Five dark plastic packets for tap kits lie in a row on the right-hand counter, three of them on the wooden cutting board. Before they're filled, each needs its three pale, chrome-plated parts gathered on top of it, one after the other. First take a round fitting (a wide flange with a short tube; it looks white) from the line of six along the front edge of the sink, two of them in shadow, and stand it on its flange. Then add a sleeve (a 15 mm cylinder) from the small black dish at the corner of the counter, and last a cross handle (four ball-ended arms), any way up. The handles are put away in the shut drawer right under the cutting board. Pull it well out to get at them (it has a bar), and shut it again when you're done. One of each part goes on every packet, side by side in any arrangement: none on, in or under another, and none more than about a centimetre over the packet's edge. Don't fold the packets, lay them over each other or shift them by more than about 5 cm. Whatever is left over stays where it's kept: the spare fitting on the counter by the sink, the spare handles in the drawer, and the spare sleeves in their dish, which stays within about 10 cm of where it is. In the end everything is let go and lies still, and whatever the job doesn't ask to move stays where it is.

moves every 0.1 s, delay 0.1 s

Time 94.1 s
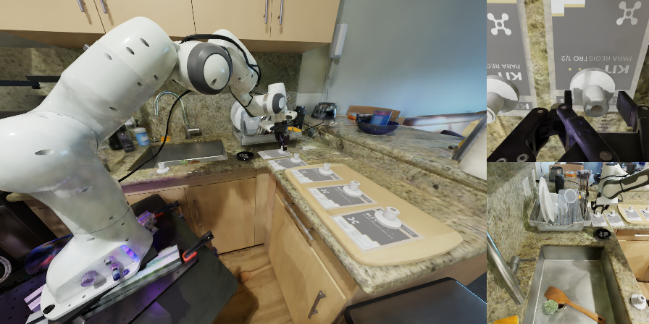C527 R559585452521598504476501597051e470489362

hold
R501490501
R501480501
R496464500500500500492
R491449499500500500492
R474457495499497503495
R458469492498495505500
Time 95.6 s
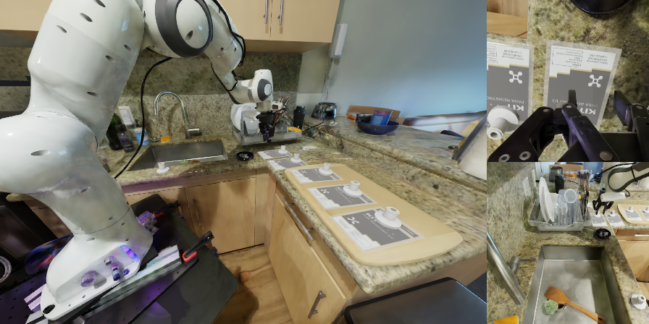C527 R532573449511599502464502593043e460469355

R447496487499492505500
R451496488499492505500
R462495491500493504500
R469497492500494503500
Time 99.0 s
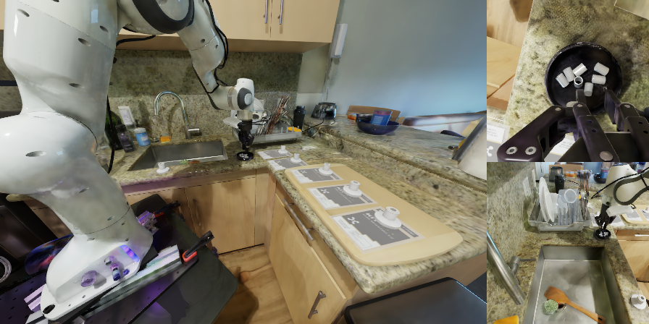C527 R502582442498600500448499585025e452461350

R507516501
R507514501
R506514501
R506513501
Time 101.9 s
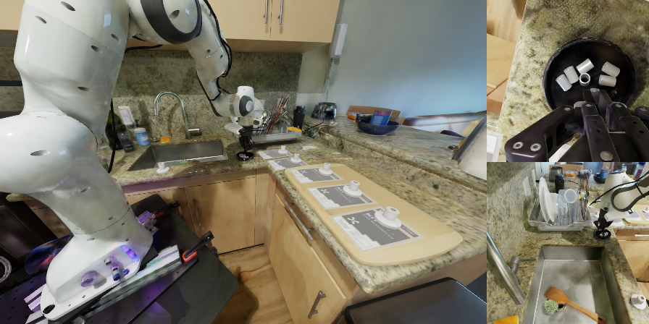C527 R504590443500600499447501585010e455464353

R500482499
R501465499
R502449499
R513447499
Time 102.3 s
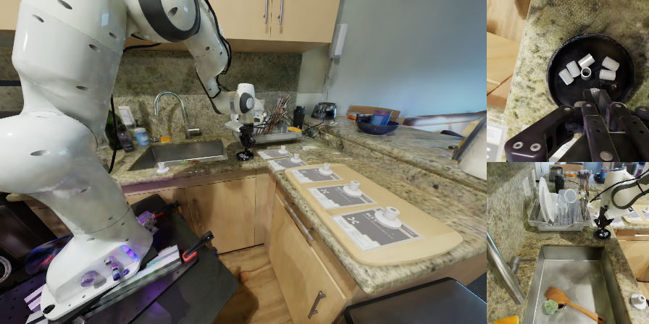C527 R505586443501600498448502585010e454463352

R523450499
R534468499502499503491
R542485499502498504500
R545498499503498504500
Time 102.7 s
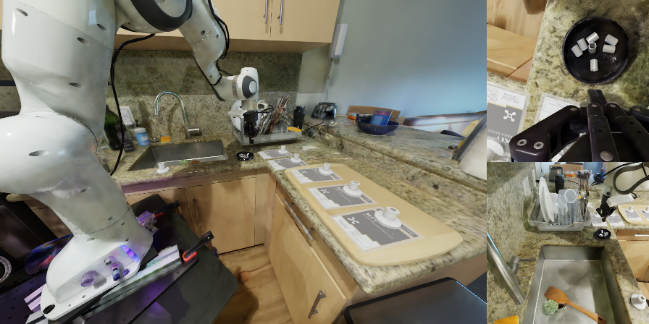C527 R513571442504600497449504586000e452461350

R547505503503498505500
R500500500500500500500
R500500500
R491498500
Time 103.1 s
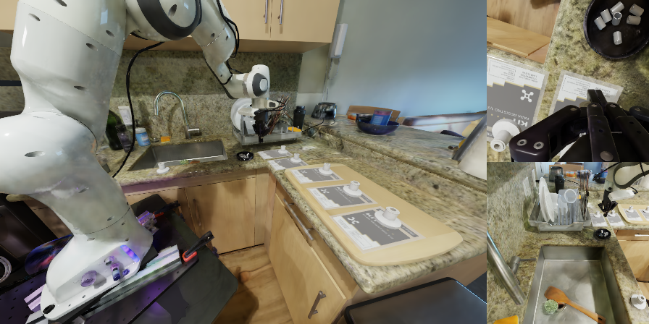C527 R523570441504600497450504586000e456464351

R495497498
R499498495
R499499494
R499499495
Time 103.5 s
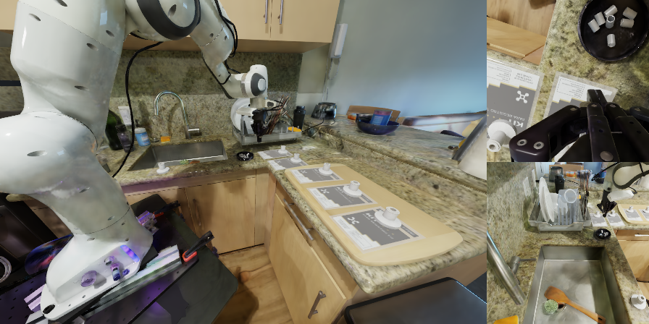C527 R522570442504600497450504586000e455463351

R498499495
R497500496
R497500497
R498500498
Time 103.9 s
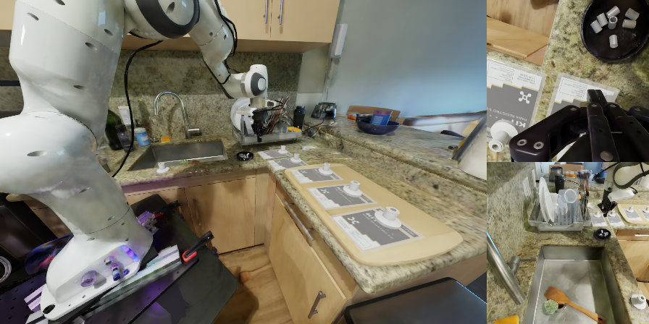C527 R522570441504600497450505586000e455463351

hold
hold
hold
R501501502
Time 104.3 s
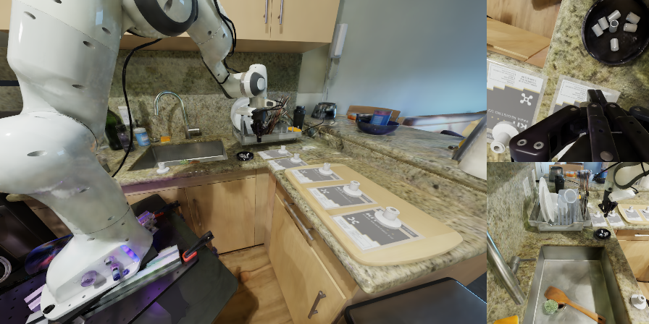C527 R522569440504600496450505586000e454462350

R501501502
R491505503502496501540
R481508503502491502540
R472511503502488503540
R469510503502487503531
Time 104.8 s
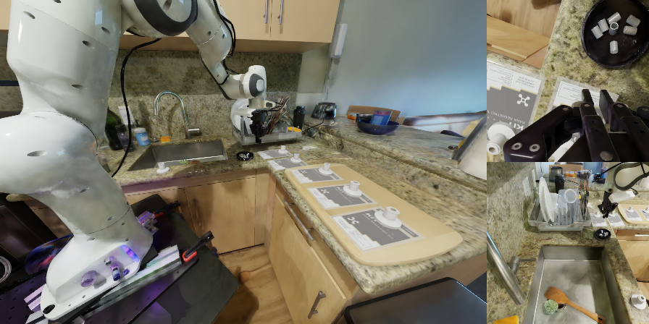C527 R520571440504600497446505584017e454462350

R471507502502489503522
R475505501502490503512
R482502501502493503500
R485501501502494503500
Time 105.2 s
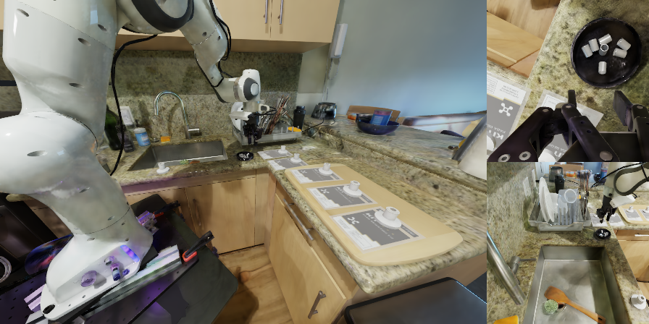C527 R512574441503600497437504578043e452460350

R488501502502495502500
R488501503503495502500
R487502503503495502500
R487501503502495503500
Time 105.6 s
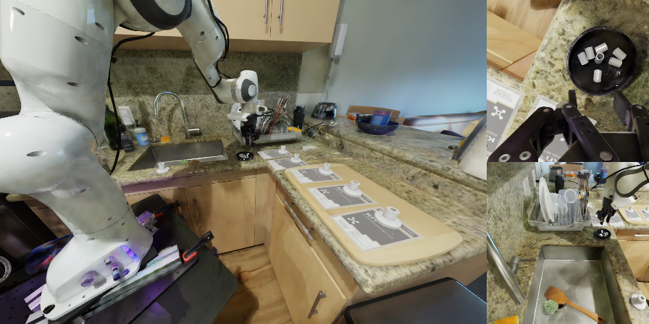C527 R509575441502600498434503575043e451460349

R488501502502495503500
R491499503502497502500
R494498503502498502500
R496498503502499502500
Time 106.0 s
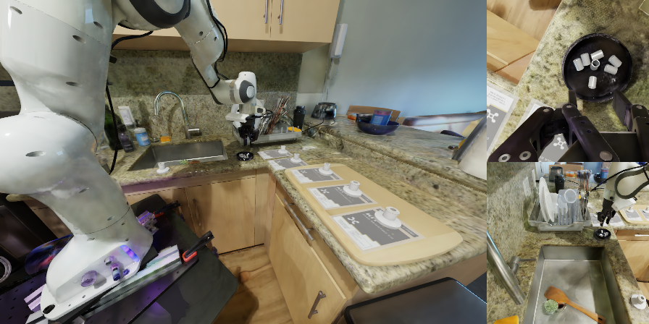C527 R507576440501600498431502573043e451459349

R497497504
R497498504
R497498504
R498498503
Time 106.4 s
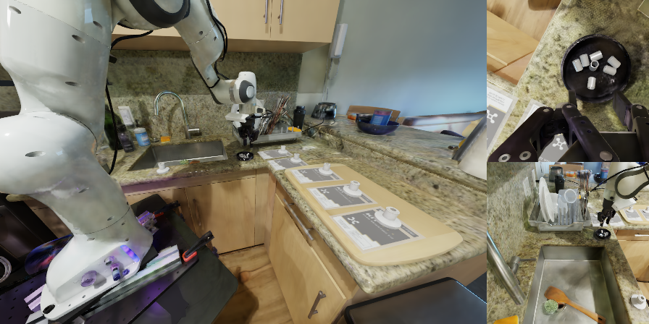C527 R506576441500600499431501572043e451459349

R499499502
hold
hold
hold
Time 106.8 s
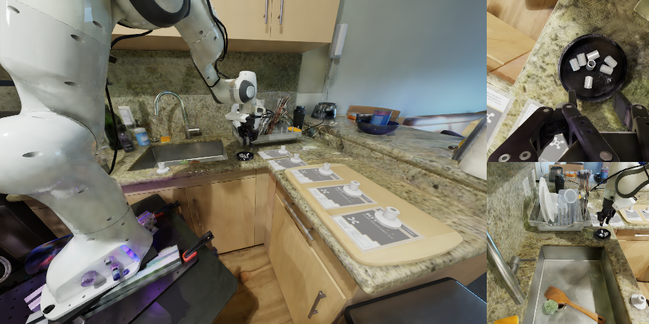C527 R506575441499600500431500572043e451459348

hold
R500509501500503499480
R499518501500507499480
R499525501500507499483
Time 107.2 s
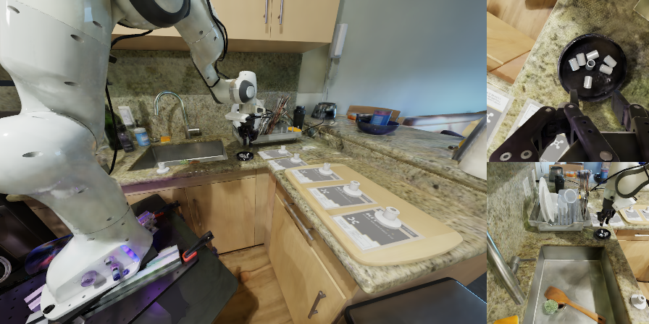C527 R506576441499600500431499572035e451459348

R501528501499506499493
R503523502499504499500
R504520503499503499500
R504518503499503498500
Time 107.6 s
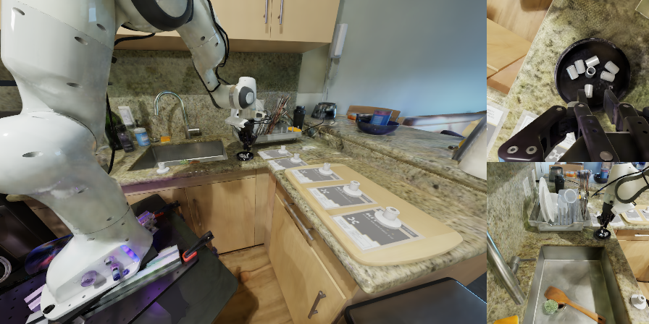C527 R505581441498600501433498574023e452460349

R504517503499502498500
R504517503498502498500
R504515503498502498500
R505514503498502497500
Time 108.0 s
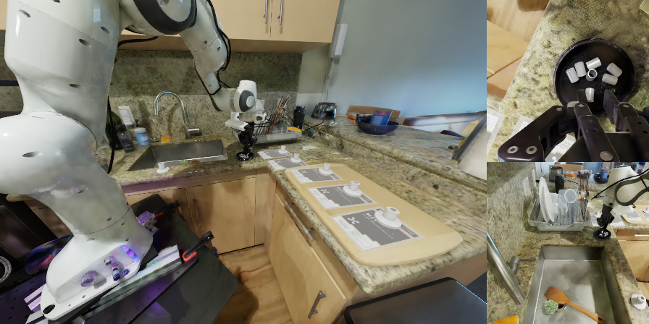C527 R505585441497600502434497575023e454461350

R505514503498502497500
R505514503498502497500
R505514503498502497500
R505512502498502497500
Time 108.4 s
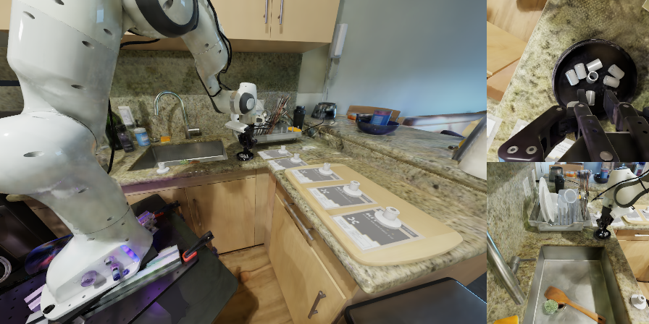C527 R504586441497600502434497575023e454462350

R505510502498502497500
R505508502498502497500
R505507502498502497500
R505507502498502497500
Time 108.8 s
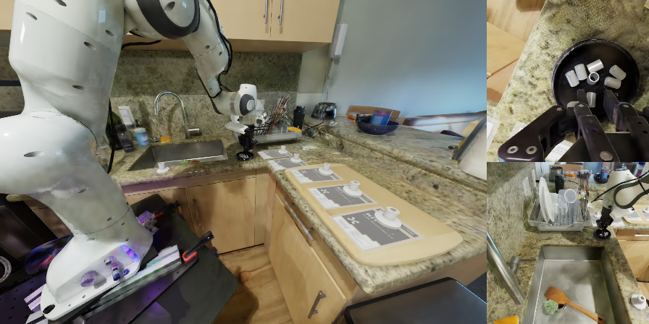C527 R505588441497600502434497575023e455463351

R504507503498501497500
R503505503499501498477
R503502503499501499477
R503500502500501500481
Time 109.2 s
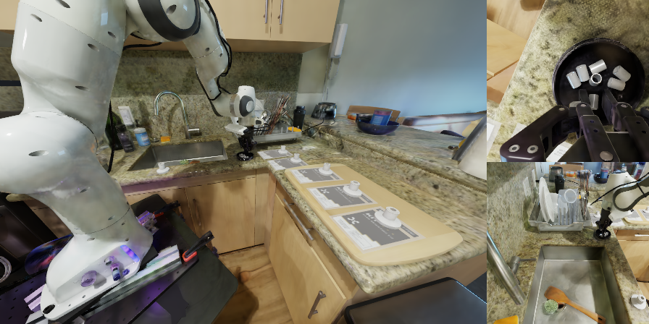C527 R505590441500600500435500576014e455464352

R503499501500500500490
R502499500500500500490
R500499500499500501490
hold
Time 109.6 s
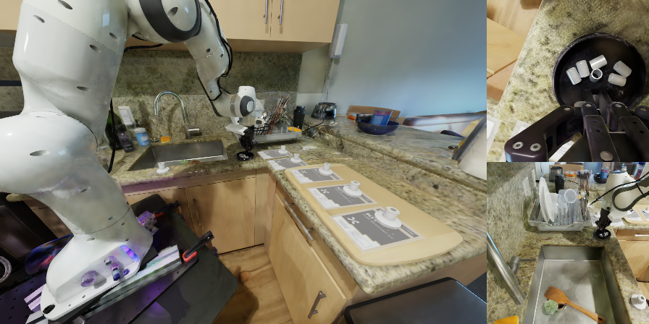C527 R506590442501600500435500576010e455464352

hold
R498500498
R498499498
R498499499
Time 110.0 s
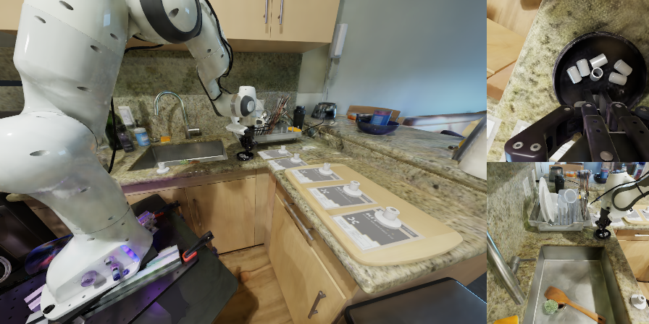C527 R506590442500600500436500576010e455464353

R498499500
hold
hold
R499491500
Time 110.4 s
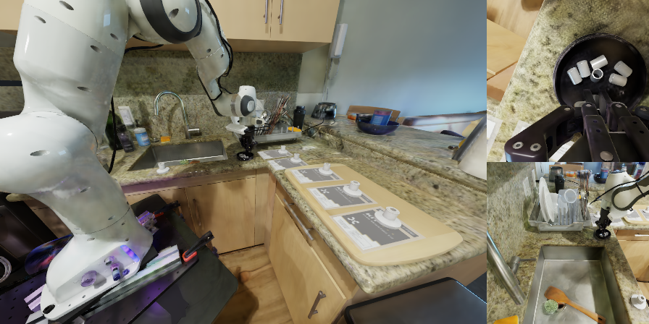C527 R506590442500600499435500576010e455464353

R499482500501501500490
R501464500501505500490
R502449498501510500490
R514446497501513500490
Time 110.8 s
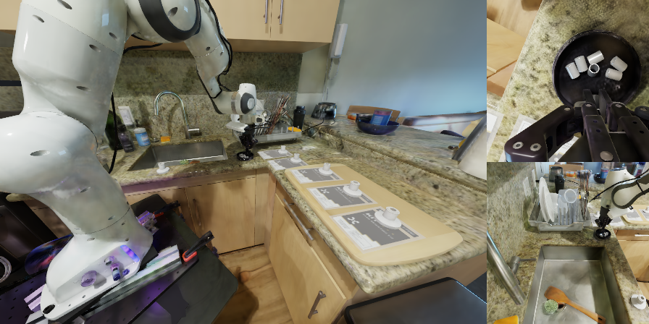C527 R506587442500600499436501577010e455464352

R526449496501515500490
R538467495501515501490
R546483495500515501490
R548496496501514502490
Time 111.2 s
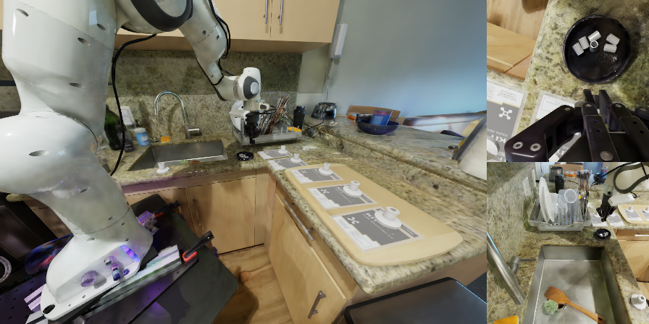C527 R514571442501600499447501585010e452461350

R549503500501514502490
R550506503501514502490
R549505505501514502490
R550505506502514502490
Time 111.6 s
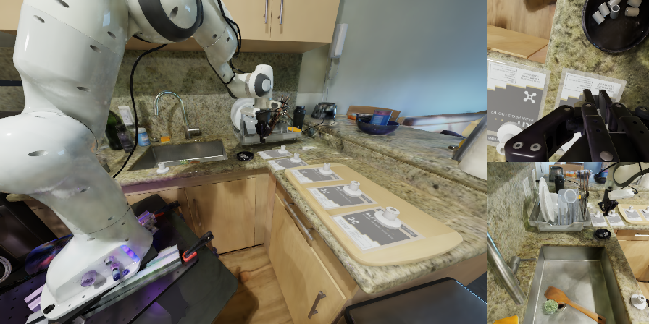C527 R528570440502600499458502591010e457465352

R551505506502514502490
R550506506502514502490
R543518506502511502490
R534527507502508501490
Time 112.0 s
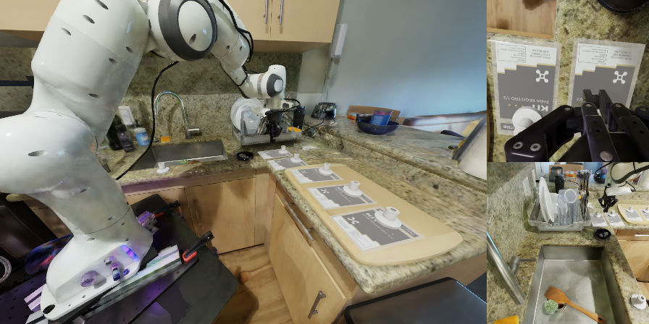C527 R540571440501600499468502595010e463472354

R522527507501505501490
R513528506501504501490
R508525506501503501490
R505522504
